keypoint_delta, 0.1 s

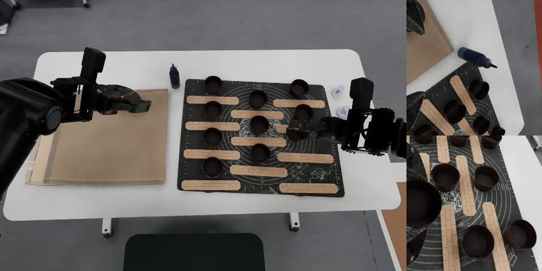R 299 760 331, -38 84 38, 90 44 -7, 61. L -162 747 426, 60 67 43, 75 -28 -60, 79. Camera 854, 2 93 38, 100 -2 0

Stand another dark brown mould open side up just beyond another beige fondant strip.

R511508493536522505525492512 L488500517483530494470512499
